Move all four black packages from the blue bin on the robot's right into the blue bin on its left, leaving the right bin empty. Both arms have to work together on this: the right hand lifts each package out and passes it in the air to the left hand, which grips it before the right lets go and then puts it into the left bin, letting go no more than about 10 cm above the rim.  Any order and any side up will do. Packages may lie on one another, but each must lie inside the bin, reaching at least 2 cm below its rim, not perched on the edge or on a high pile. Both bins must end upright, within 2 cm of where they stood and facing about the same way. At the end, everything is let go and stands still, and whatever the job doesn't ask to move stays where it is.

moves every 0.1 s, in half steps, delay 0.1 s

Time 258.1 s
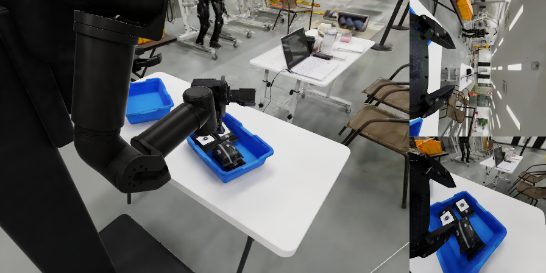C539 R519639446519583552482555418103e460589343 L451599514560498580580498440104e354583404

R473528513483534540500
R473528513480536539500
R469526518480538539500e537508552
R473526518478540536500e545504554
R477524515479536530476
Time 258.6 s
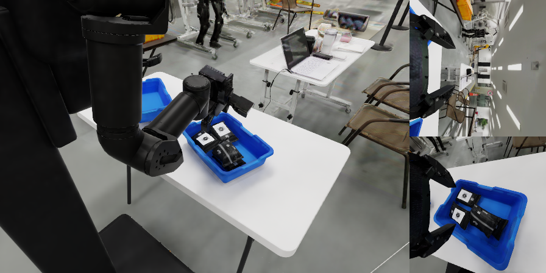C539 R512647447501595531438525426103e468590354 L451599514560498580580498440104e354583404

R478522514479534526476
R480520513479532523480e542496556
R483516514482528519491e596488540
R489514509481524515500
R501514504479520509500
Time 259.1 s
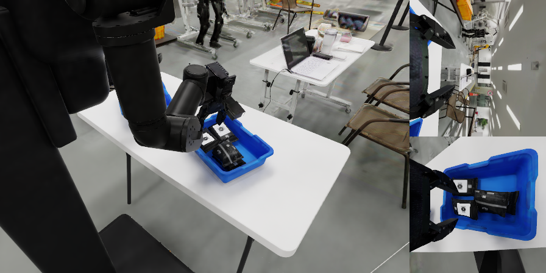C539 R505653449486598515416496446079e481589365 L451599514560498580580498440104e354583404

R503504508489508502500
R504498507
hold
hold
hold
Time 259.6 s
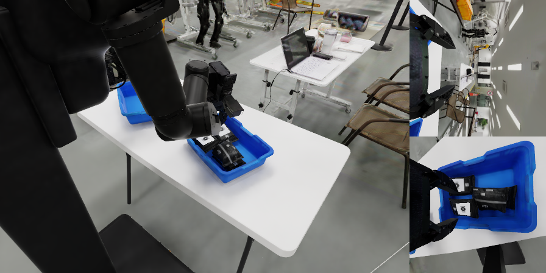C539 R506654450485598511414493449079e490586371 L451599514560498580580498440104e353583405

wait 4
R494532487484498501500
R490564473468494499500
R493570478470494498500 Le470496531
R491562494480496499500e505484552 Le462494544
R492550498490498499500e508488533 L505498497
R500538500
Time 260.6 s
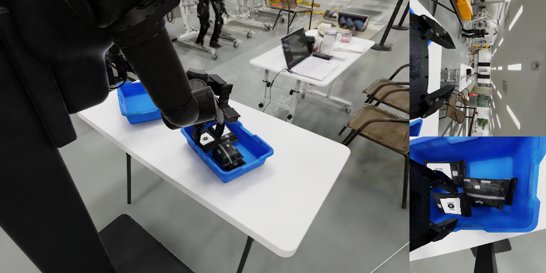C539 R503670445485598491416483449079e492584379 L451599514560498580580498440104e350583409

R500520500500500500468 Le477494530
R496506501501500502468 Le474494534
R499500503500500500475
R498500501500500500484
R498500501500500500484
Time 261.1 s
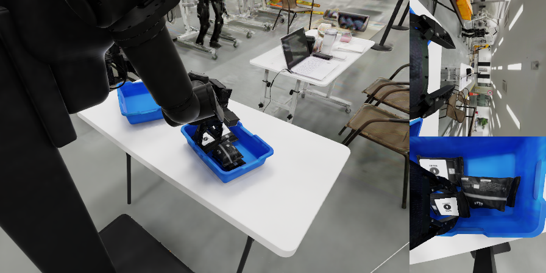C539 R504672445485598491416483449065e492584380 L451599514560498580580498440104e347582412

R498500501500500500484
R506474501513500480490 L506516484501512512500
R511446502524500460490 L514532467499526524500
R502418499528492462490e524510424 L517544453499536532500
R503402498528486470490e544498433 L516544448503540534500
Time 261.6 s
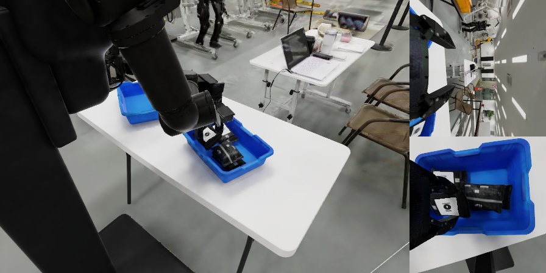C539 R505662446506600504415507448065e493585372 L454604508572508569569508428104e341579417

R512390511530470473490 L516546448505542533500
R501390523532458479490 L516546448505542533500
R479414548522452486490 L516548448505544530500
R461436571514452488490 L518546447506546527500
R449460594505450489490 L520548451508546526500
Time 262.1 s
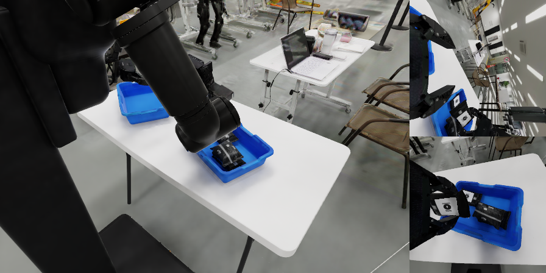C539 R504639455516594529441533427065e502583364 L459617494588528537531525408104e332572432

R445476601501452487490 L523548451508548523500
R448484599496456483490 L529546457507548522500
R447488595492460481490 L532544465508546519500
R459488580497468481490 L537534480506532513500
R466488565501474480490 L541528492504520507500
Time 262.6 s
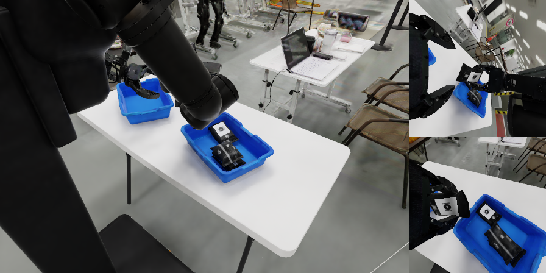C539 R490636478517593533477536410065e503579379 L466628483590543504488533406104e335571447

R484496534501486487490e504484536 L527514497501510502500
R494498513501496497490e509488518 L508504502
R507496503
R506498501
hold
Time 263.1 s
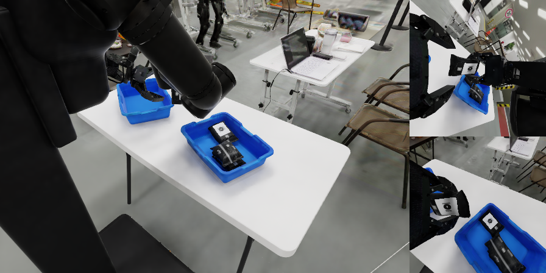C539 R488635482520592534484537409065e502577385 L469630483590543500484533407104e340574450

hold
L528516503513496506500
L558532505527492511500
L566524495518494505492
L555518497504498499492
L525514505500500500460
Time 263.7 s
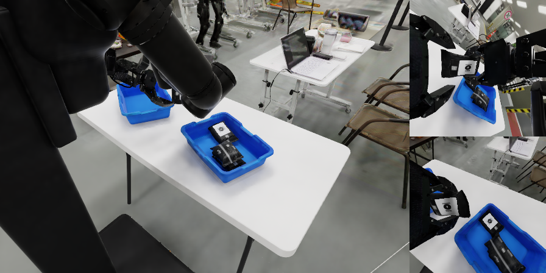C539 R488635482520592534484538409065e503577385 L480635484588547509486543411100e346579450

L508504504500500500460
L501500502500500500460
L500500500500500500472
L498500501500500500482
L498500501500500500482
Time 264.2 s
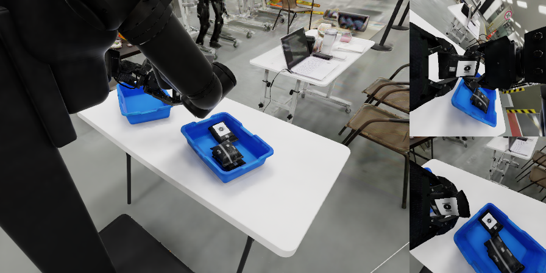C539 R488635482520592534484537409065e503577385 L481636484588547509486543411066e349580450

L500500500500500500482
L500502500
hold
L498500501
L498500501
R498498501500498500532 L500500500
R498500501500498500532
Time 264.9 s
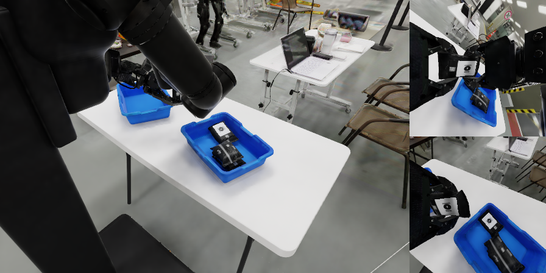C539 R488635482520592534484537409068e503577385 L481636484588547509486543411066e349580450

R500500500500500500526
R504500499499500498511
R503502498
hold
R503502498
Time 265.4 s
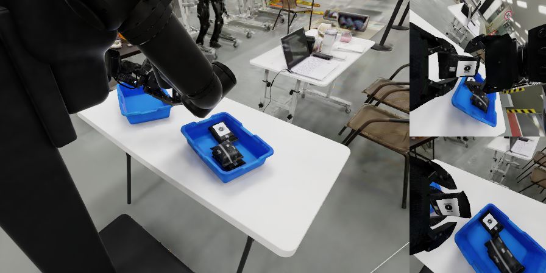C539 R488635482520592534485537408096e504577384 L481636484588547509486543411066e347579450

hold
R528492488500500500507 L469500508
R558482479500500500507 L439498516
R582484453501518509506 L412502541494490506490
R588492434502532521500 L402504555487484509490
R573518411497542528500 L404508576483478511490
R562534402495548529500 L410512586482476512490
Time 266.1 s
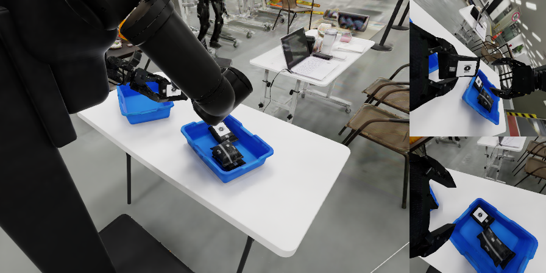C539 R505634469515594531464534413103e511576372 L461638494584553512492534406066e338572451

R547546397495548529500 L416512591482476512490
R546548395495548529500e505506420 L417514596482474512490
R545550394493548529500e502502427 L418516597482472512490
R549546396490548525500 L420514596483472511490
R544542404489546524500 L418514597485472510490
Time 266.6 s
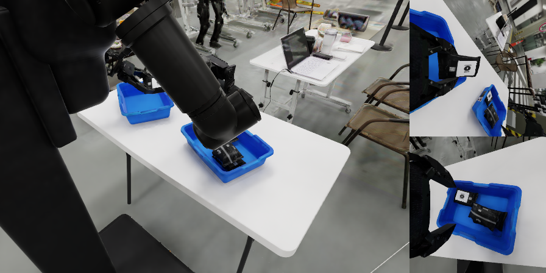C539 R517646444501598522425515436103e511578355 L440642517574564520512517402065e334567454

R540540409490544521500 L419512599485472510490
R534532427491536515500 L426510595487474509490
R527528439492528513500 L433508587488476508490
R515514468496514508500 L447506569492480506490
R507506486499506503500 L458504556493482504490
